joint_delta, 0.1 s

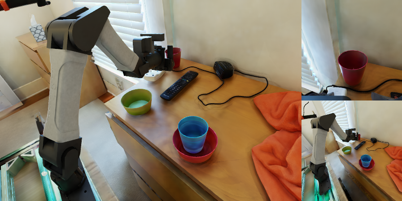R joints 28 126 66 45 0 0, 508 270 61, 86 45 -25, 47 -88 1, 73. Camera 100 -357 453, 34 71 -61, 83 -54 -17

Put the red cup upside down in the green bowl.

R498503503500496500501
